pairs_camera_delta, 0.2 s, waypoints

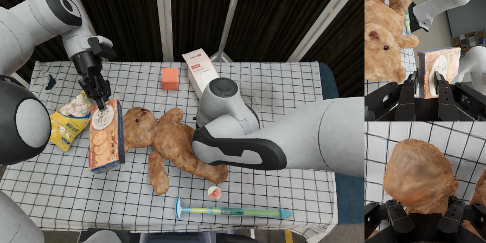R 71 62 809, -9 44 89, 13 89 -43, 64. L -238 -51 656, 36 93 6, -17 12 -98, 26. Camera 841, 1 -37 -93

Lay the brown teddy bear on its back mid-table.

R: position x=-18 y=-7 z=+35 rotation rx=+3.1 ry=+1.2 rz=+4.5 grip=-40 | L: position x=-3 y=-8 z=-1 rotation rx=-0.3 ry=-0.2 rz=+1.0 grip=-26
